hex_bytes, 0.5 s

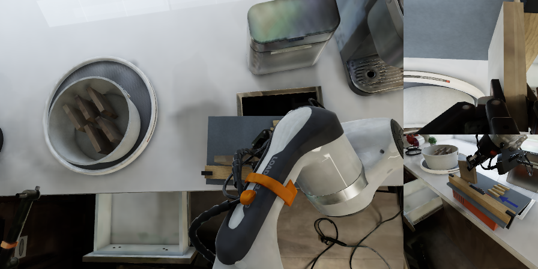R 11 681 59, -66 75 -1, 1 -1 -100, 17. Camera 881, -16 97 18, 99 16 0

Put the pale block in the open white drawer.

9A47A257E7CBCA17F8FFF
